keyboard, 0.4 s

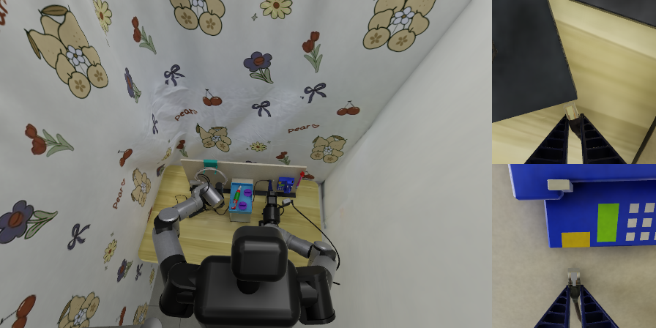R 162 1235 640, 9 -1 100, 0 100 1, 12. L -154 1391 543, -4 99 17, 97 0 25, 15. Camera 1413, 2 85 52, 100 -2 0

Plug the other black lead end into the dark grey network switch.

R> x12 L> a2 f4 w2 i1 e1 j1 x15
